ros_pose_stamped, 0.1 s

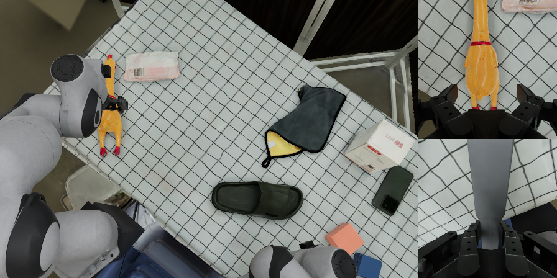R 240 -189 93, -35 21 -91, -49 -87 -1, 26. L 300 447 107, 0 0 -100, 65 -76 0, 85. Camera 243 7 1237, 16 13 -98, 64 -77 0
right_pose: {position: {x: 0.2399, y: -0.1887, z: 0.0932}, orientation: {x: -0.946, y: 0.249, z: 0.198, w: 0.058}}
right_gripper: {position: 0.0256}
left_pose: {position: {x: 0.3002, y: 0.4474, z: 0.1068}, orientation: {x: -0.938, y: -0.348, z: 0.002, w: 0.000}}
left_gripper: {position: 0.0848}

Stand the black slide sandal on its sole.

right_pose: {position: {x: 0.2425, y: -0.1892, z: 0.1411}, orientation: {x: -0.944, y: 0.253, z: 0.201, w: 0.057}}
right_gripper: {position: 0.0004}
left_pose: {position: {x: 0.3191, y: 0.3939, z: 0.1185}, orientation: {x: -0.964, y: -0.265, z: 0.010, w: -0.011}}
left_gripper: {position: 0.0850}
